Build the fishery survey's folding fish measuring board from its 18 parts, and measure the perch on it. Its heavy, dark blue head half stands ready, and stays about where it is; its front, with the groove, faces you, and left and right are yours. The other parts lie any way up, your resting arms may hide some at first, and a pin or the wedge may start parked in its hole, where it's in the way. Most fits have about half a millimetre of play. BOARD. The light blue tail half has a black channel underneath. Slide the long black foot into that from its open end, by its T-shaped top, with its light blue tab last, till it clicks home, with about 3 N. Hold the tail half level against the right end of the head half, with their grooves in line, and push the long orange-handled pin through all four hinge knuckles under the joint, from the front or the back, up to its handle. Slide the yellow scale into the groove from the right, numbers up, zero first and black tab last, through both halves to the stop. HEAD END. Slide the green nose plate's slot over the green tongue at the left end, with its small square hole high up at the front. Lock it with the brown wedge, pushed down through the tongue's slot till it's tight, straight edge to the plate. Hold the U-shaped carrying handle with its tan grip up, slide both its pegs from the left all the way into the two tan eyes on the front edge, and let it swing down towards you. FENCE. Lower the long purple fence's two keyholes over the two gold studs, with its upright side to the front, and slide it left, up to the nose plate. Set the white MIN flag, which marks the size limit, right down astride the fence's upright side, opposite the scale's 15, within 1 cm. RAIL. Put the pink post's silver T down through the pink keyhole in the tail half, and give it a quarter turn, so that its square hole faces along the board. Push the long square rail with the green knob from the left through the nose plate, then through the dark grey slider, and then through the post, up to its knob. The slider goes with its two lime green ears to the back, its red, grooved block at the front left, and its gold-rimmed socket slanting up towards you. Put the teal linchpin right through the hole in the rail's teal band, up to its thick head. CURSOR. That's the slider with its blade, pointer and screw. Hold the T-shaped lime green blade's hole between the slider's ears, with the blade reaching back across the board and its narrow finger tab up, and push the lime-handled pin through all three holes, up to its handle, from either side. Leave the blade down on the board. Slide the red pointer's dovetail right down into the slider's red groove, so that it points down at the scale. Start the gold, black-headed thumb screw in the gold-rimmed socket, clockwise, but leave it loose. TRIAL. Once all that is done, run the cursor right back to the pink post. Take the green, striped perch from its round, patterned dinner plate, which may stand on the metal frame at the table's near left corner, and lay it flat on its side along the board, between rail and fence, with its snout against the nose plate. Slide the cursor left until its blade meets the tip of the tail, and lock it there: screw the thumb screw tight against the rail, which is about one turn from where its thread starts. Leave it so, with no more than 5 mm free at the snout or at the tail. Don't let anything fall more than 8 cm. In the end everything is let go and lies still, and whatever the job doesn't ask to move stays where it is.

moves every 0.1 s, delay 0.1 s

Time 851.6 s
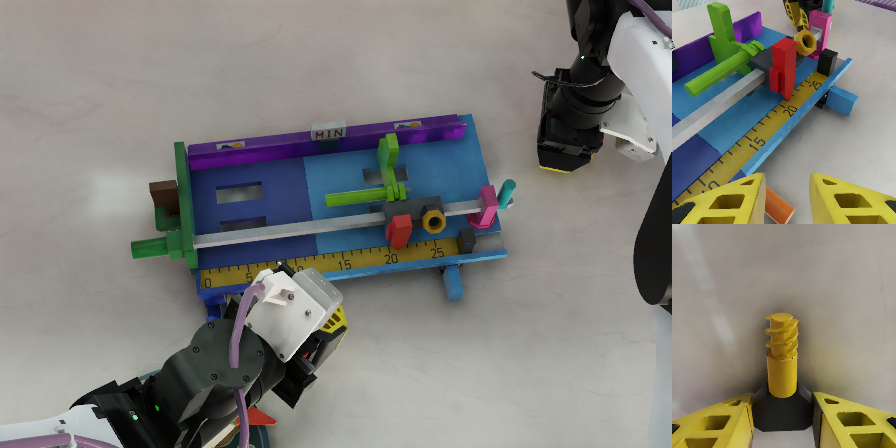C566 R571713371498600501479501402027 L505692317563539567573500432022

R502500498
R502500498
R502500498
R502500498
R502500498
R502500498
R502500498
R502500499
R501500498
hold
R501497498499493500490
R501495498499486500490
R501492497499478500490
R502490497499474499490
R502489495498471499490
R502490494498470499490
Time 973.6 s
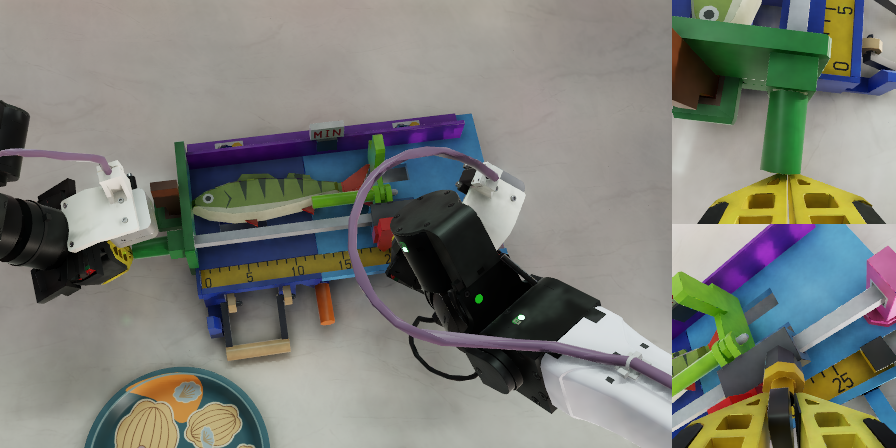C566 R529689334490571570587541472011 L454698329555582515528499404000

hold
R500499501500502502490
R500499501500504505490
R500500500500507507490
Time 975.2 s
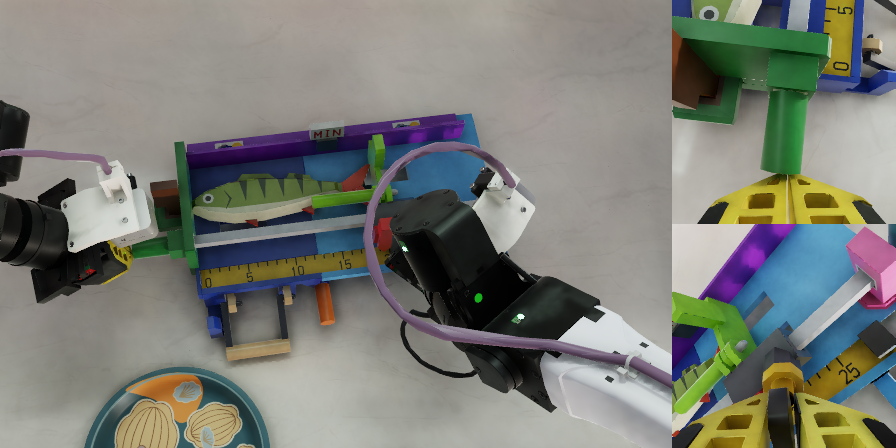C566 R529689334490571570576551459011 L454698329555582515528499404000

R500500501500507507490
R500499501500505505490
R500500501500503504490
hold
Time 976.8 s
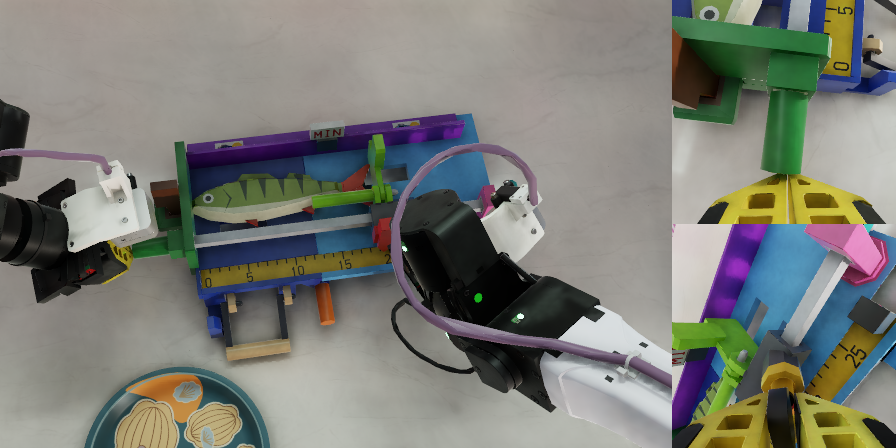C566 R528689334490571570554563444011 L454698329555582515528499404000

R500500501500504504490
R500500501500503503490
R500500501500502503490
R500500501500504504490
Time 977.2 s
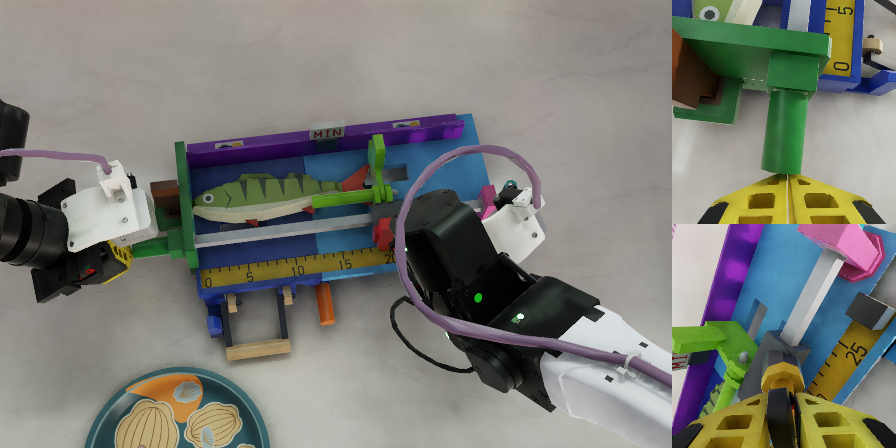C566 R528689334490571570551564443011 L454698330555582515528499404000

R500500501500506506490
R500500501500507508490
R500500501499508508490
R500500501499508509490
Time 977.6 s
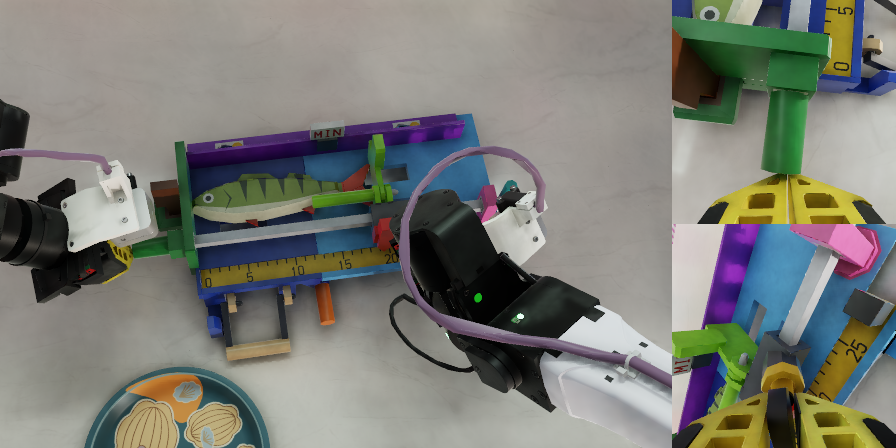C566 R528689334490571570547565440011 L454698330555582516528499404000

R500500501499509510490
R500500501499510511490
R500500501499510511490
R500500501499509510490 L500501497
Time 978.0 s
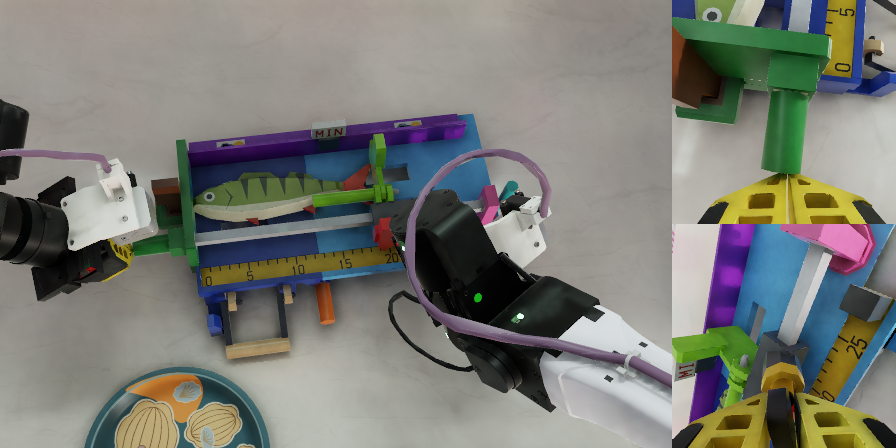C566 R528689334490571570541567438011 L454698330555582517528501404000

R499500501499507509490 L500501497
R499500501499506508490 L500501496
R499500500499506507490 L500501496
R499500500500505507490 L500501496
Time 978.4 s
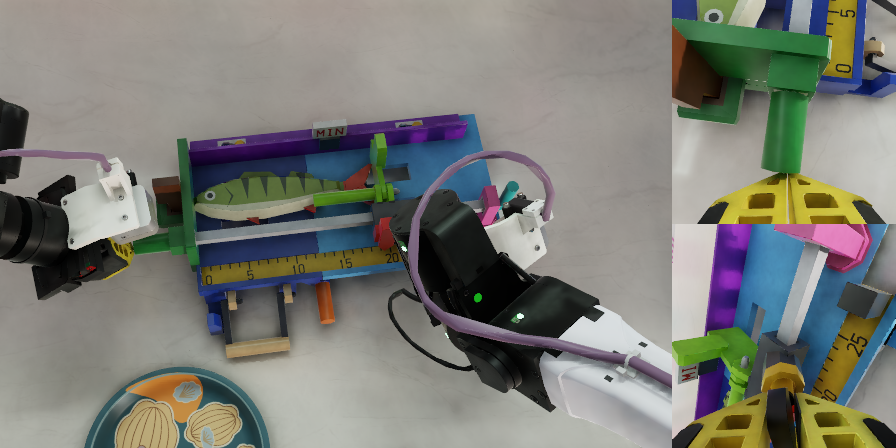C566 R529689334490571570537568437011 L454698331555581517528501404000

R499500500500505506490 L500501496
R499500500500504505490 L500501496
R499500500500503504490 L500501496
R499500500500502503490 L500501496
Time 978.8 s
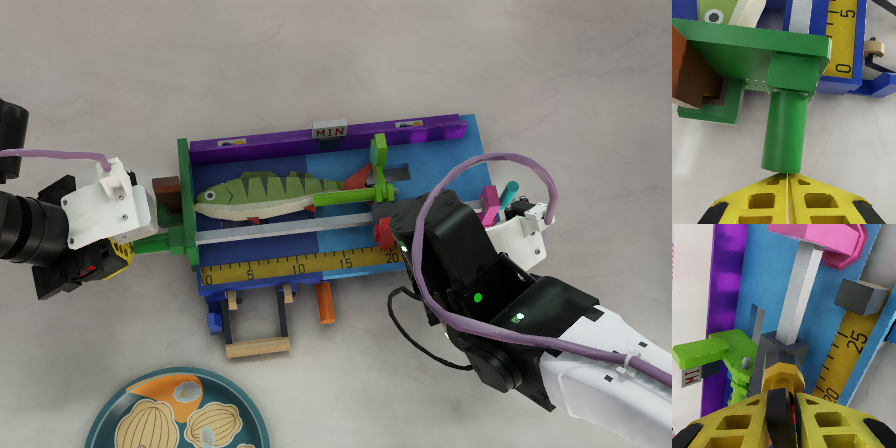C566 R528689334490571570533569435011 L454698331555581517528501404000

L500501496
L500502496
L500501496
L500502496
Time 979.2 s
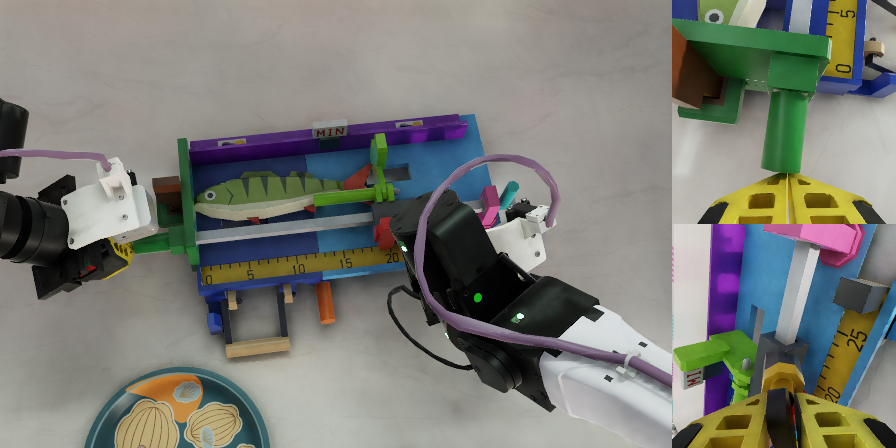C566 R528689334490571570531569435011 L454698331555581517528501404000

R500500500500499501515 L499502496
R500500500500499500515 L500502495
R500499500501498498512 L500501496
R503502497500493490500 L499502496
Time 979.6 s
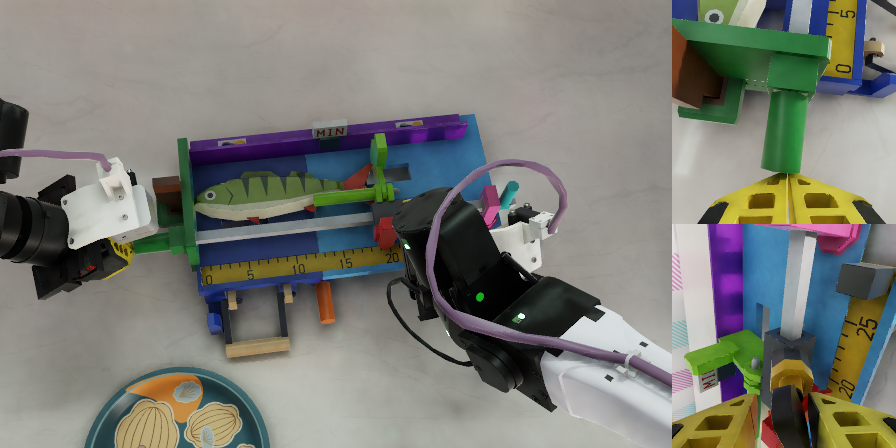C566 R527688335487569571518572433025 L454698331556581517528501404000

R504503496500491488500 L499502496
R504503496500491487500 L500502496
R504503496500491487500 L499502496497500501500
R504503497500492488500 L499502496497500501500
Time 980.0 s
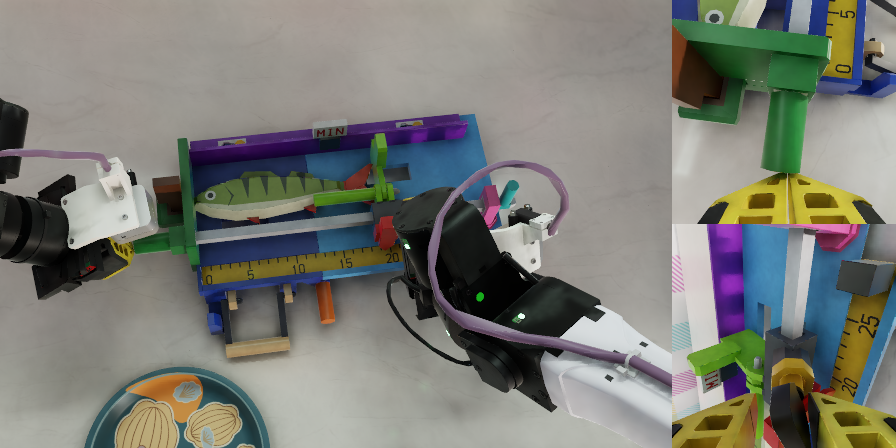C566 R527688335487569571518572433025 L454698331556581517528501404000

R505503497500493489500 L500502496
R505503497499494490500 L499502496497500501500
R505502497499495492500 L499501496
R504502498499497494500 L499502496
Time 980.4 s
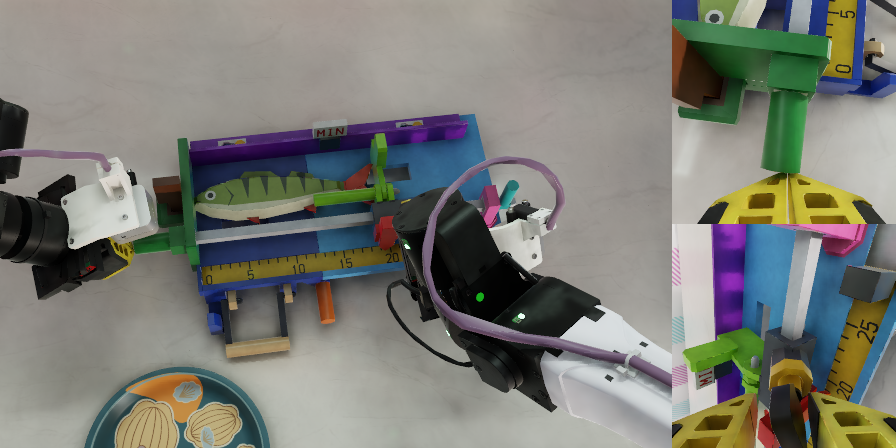C566 R528689334488570570525571434025 L454698331556581517528501404000

R503500499500498496500 L499502496
L499502496
R501498501 L499503496
R500497501 L499503496
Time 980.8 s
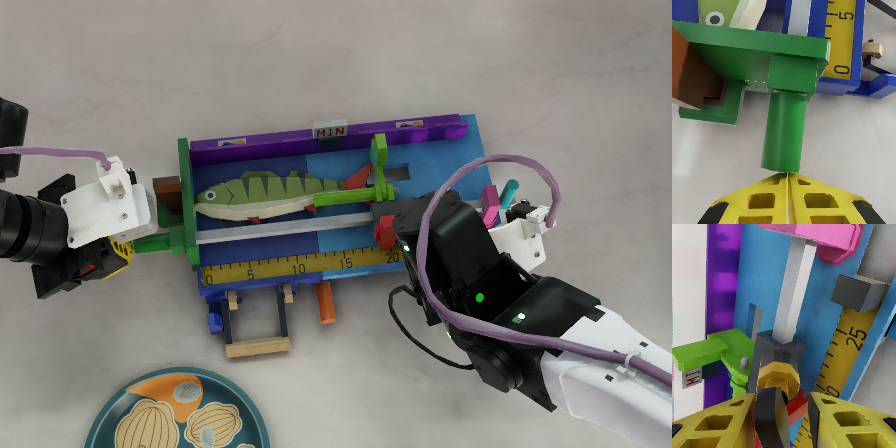C566 R528689334489571569531569434025 L454697331556581517528501404000

R500497501 L499503496
R499497501 L499503496
R499497501 L499503496
R499498501 L499503497
R499498501 L499503497
R499498501 L499503497
R498492497 L492501497
R497486492 L484499498500499500500
R499480487 L478493497
R498476483 L472488497
